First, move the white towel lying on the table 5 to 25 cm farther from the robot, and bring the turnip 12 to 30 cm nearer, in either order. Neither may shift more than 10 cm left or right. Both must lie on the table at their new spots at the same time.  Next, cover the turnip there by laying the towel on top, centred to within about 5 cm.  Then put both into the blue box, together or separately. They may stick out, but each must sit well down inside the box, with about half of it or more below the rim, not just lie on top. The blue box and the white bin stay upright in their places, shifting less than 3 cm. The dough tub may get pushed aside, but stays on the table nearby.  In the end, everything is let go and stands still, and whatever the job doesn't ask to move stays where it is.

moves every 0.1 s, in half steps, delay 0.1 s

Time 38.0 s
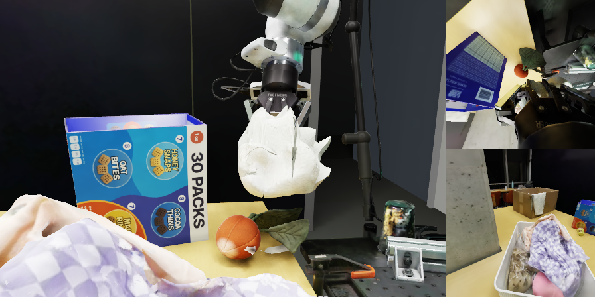C512 R525545451487582445597500477036e601422415

R484590503
R485588505
R486574509
R487562510
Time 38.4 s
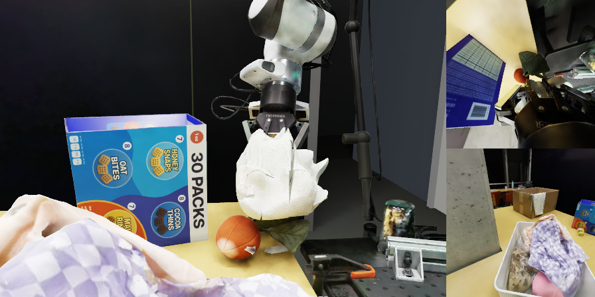C512 R524556450487581443597499476036e598426420

R487552510
R489548510
R491536509
R493526508
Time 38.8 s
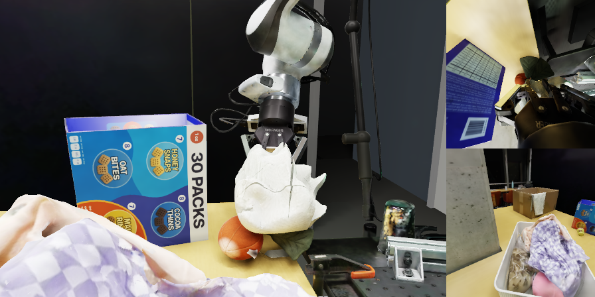C512 R523562450487581442597499476036e596430423

R493516508
R493512508
R494508507501500502540
R497506504500500500540
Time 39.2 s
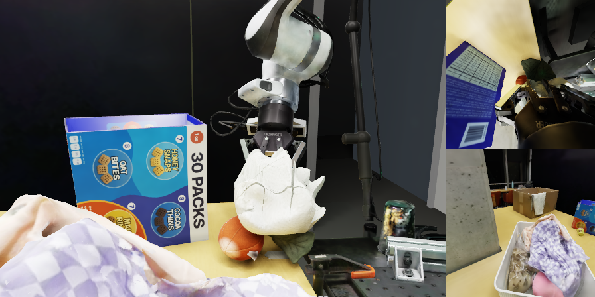C512 R523564451486581443597500476036e595431424

R499504503500500500540
R500502500500500500540
R500502500500500500534
R502500499500500500524
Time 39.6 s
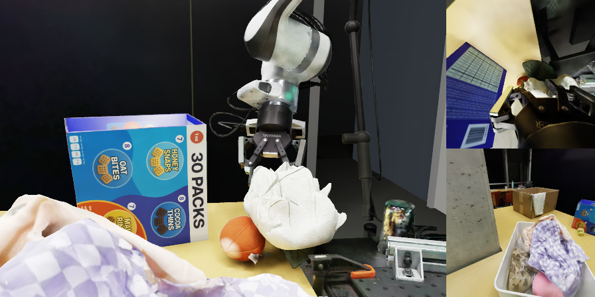C512 R522565451486581443597500476069e595431425

R500500500500500500515
R500500500500500500505
hold
hold
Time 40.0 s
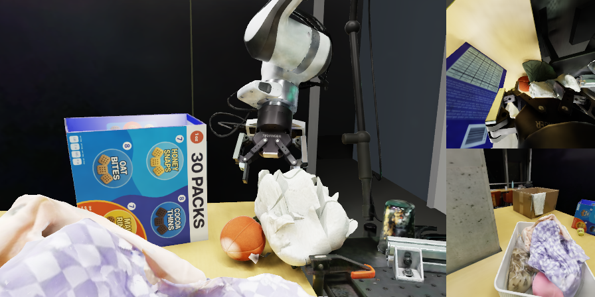C512 R522565451486581443597500476088e595431425

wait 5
R503484512
R506468522
R512450534
R516434539
R522428538
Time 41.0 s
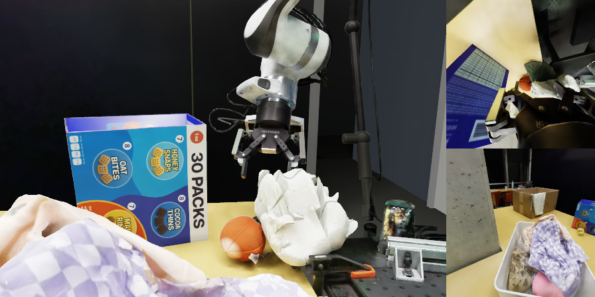C512 R521563455485581444597501475088e595431425

R525430535
R525448521
R524466509497498495500
R524480500497496495500
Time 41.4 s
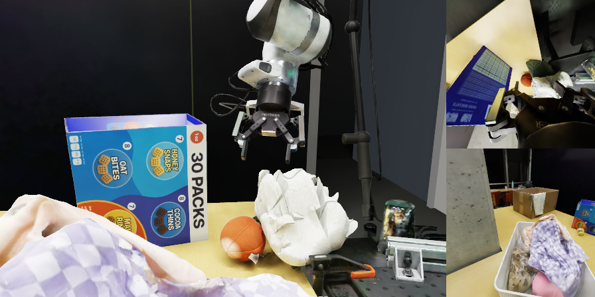C512 R522555460483581444597503475088e597430424

R524488495497496495500
R522488496499498494500
R523490498499498494500
R522490499499498494500
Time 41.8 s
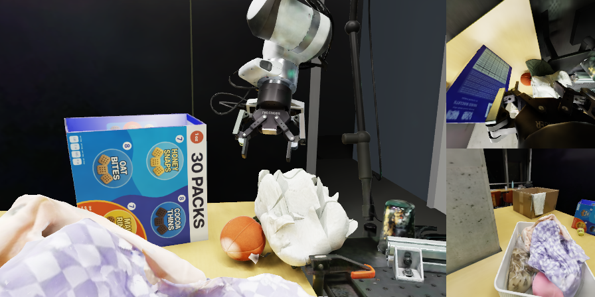C512 R522554460484581443597502475088e597430424

R517490499
R508492498
R503496496
R497500495
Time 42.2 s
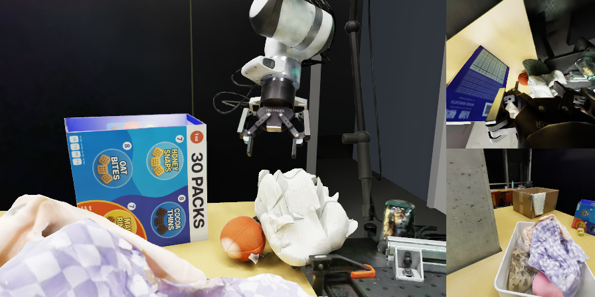C512 R525553460486581443597500476088e598429424

R497502495
R500502496
hold
R502504499
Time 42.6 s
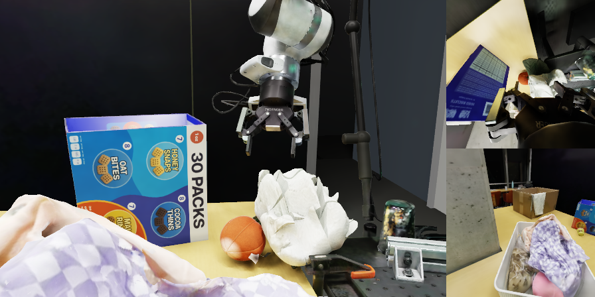C512 R524553460486581443597500476088e598429423

hold
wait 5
R499502494515486499500
R499502485531472496500
R498502477542462496500
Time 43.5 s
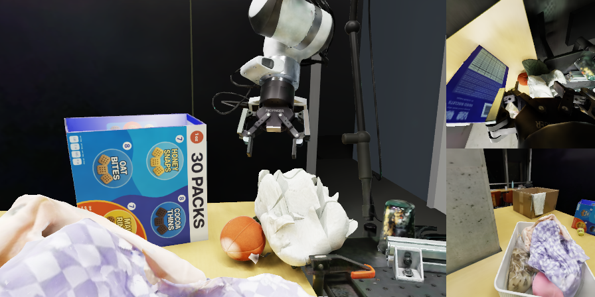C512 R525553460488582445598499478088e598428423

R496496469545456497500
R498492472532468498500
R503492483520480500500
R510496498510492502500
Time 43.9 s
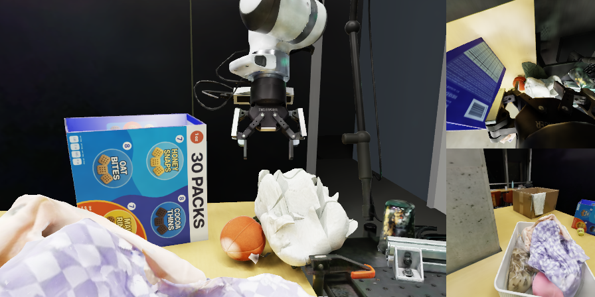C512 R523553456499591459600499496088e597424416

R510500506505496502500
R508504507
R506502508
R505502506
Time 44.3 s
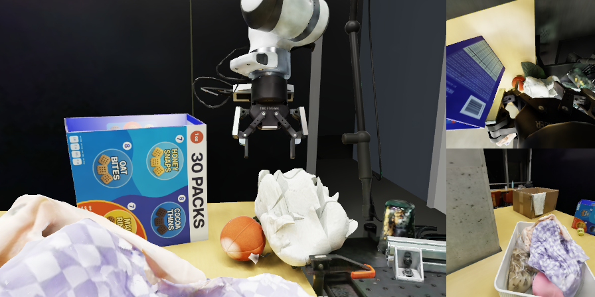C512 R524553455499592462600500498088e597423414

hold
hold
R496498497
R496498495
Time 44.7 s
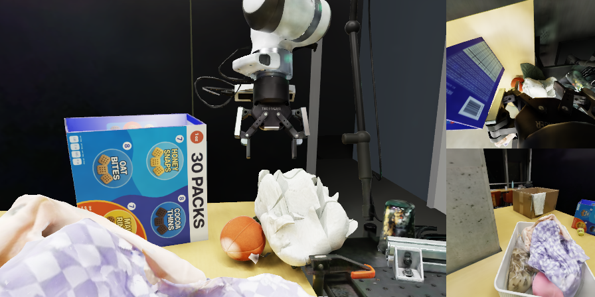C512 R525553456499593462600500499088e598423414

R496498497
hold
hold
hold
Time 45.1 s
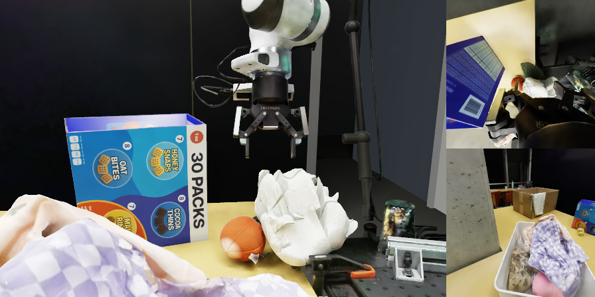C512 R524553456500593463600500499088e597423413

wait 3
R500510480502496499500
R502518462504490498500
R503528445504484500500
R504534434506480499500
R508540441506484499500
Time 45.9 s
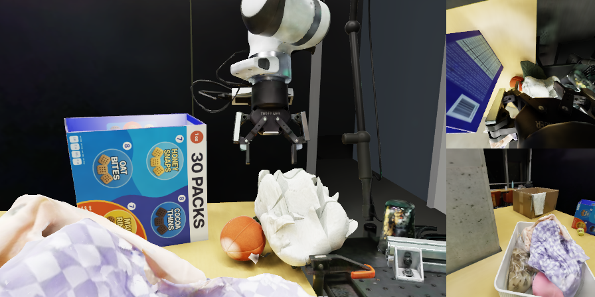C512 R524556451501593463600500503088e597423412

R508544452504490500500
R510546464503494501500
R507550472
R504550476
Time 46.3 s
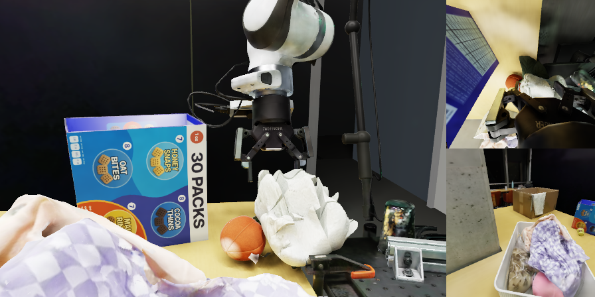C512 R526562443503594466600499507088e595422411

R498552477
R494540483
R490528489
R489516496
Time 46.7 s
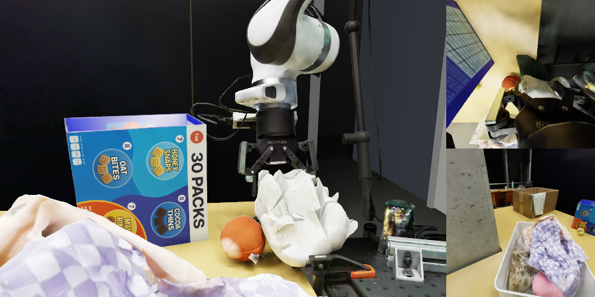C512 R527568440504594466600499508088e594423411

R488510499
R489506501498498501460
R492504502498498501460
R493502503498500501460
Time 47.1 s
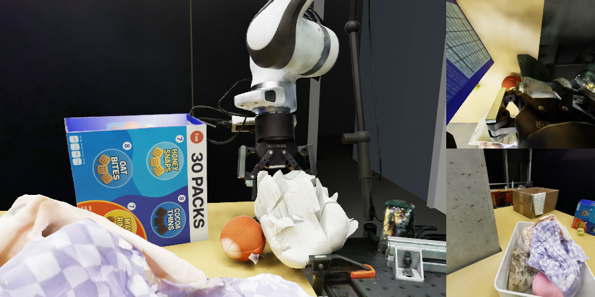C512 R527569440504594466600499509080e593424412

R494500505498500501460
R496500506498500501460
R500500504500500500460
R503500501500500500460
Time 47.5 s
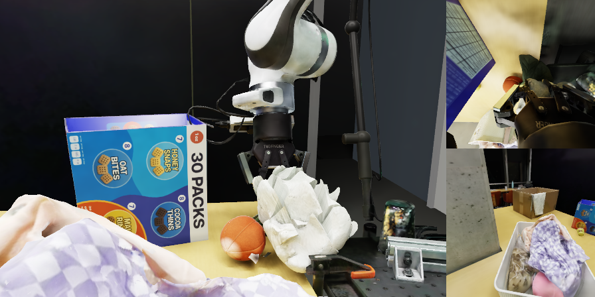C512 R525570440503594466600500509043e593424413

R504500498499500498460
R504500498499500498460
R504500498499500498460
hold
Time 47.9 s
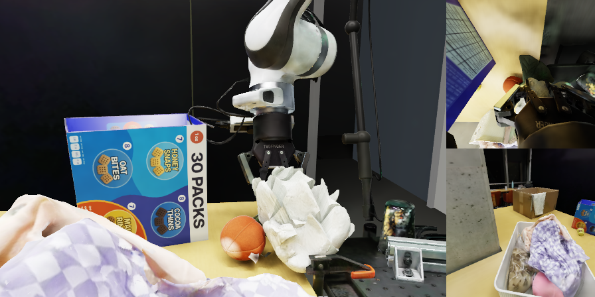C512 R525570440503594466600500509041e593425413

hold
hold
hold
hold
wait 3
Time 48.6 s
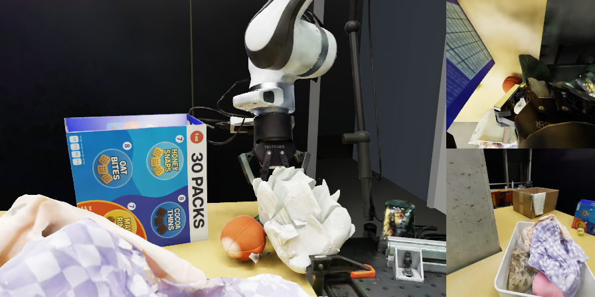C512 R526570440504594466600500509041e593425413

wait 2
R499476503494502501490
R498454505488504499490
R494424512479506499490
R492400515474508501490
R482400522473524504490
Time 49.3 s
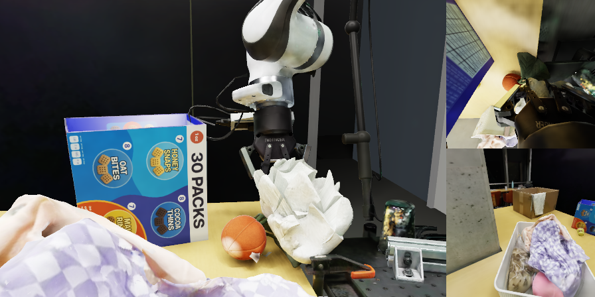C512 R527565441506591460600497508041e594424414

R473408526475540507490
R468430526480562509490
R466450527482576509490
R471464523486574507490
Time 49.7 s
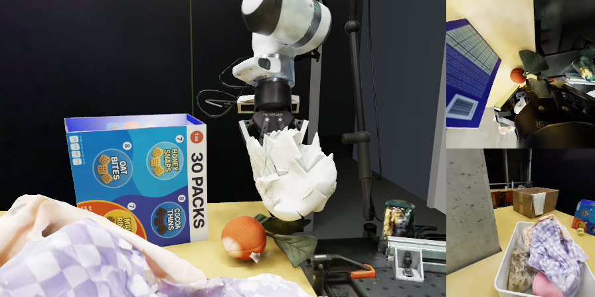C512 R524554446496586449599498489041e598423415

R475474523491568504490
R484482514497546504490
R490488502502528504490
R496490495504516503490
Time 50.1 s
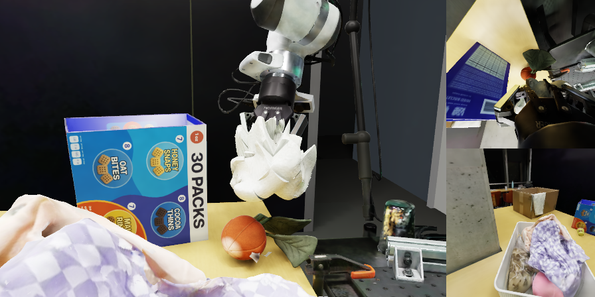C512 R521551450480582447592497462041e600423416

R497490495504512505490
R497490495504510505490
R497490495504510505490
R500490496504506503490
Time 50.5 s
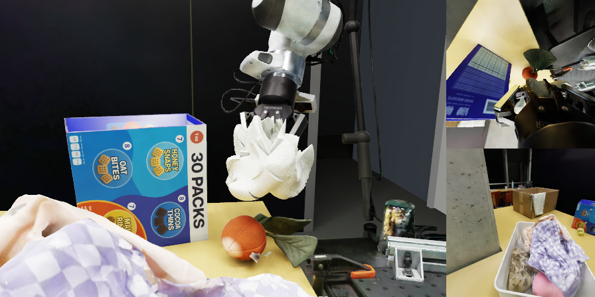C512 R520550450478582448591498458041e600422415

R502494495
R501496497
hold
hold
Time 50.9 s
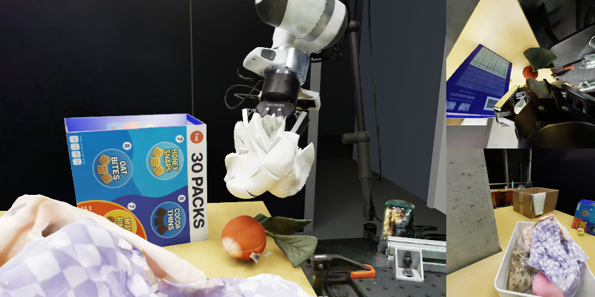C512 R521549450476583449590499456041e601421413

R498504501
R498504501
R496504502
R496504502
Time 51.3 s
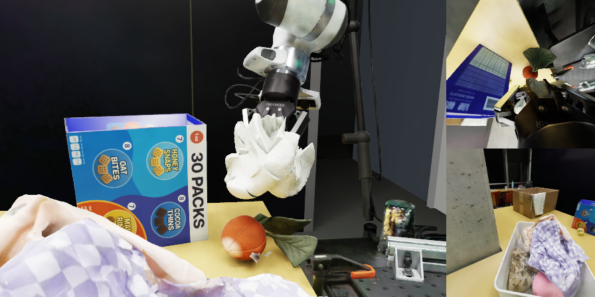C512 R521549449476583450590499456041e601421413

R496504502
R497504504
R497504504
R500522504497498499490
R503542507496496497490
R505562511497494493490
R507574514496492491490
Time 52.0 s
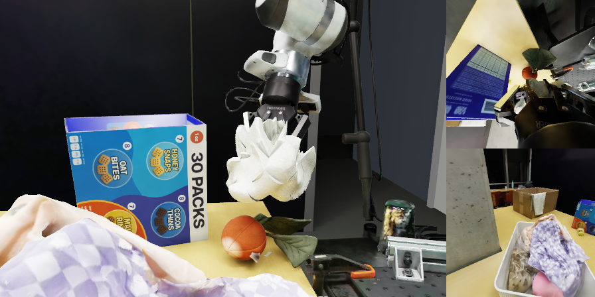C512 R522552449477583449590498457041e601422414

R503570516497492493490
R501562517499492494490
R499552516500494496490
R498546514502494495490
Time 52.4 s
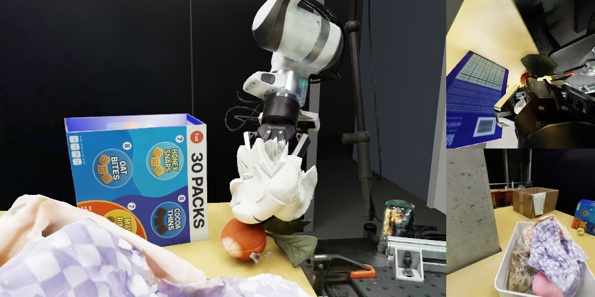C512 R523561449479582446591495458041e597426420

R498542514503494496490
R500540513503494496490
R502530513503496496490
R501518511503496496490
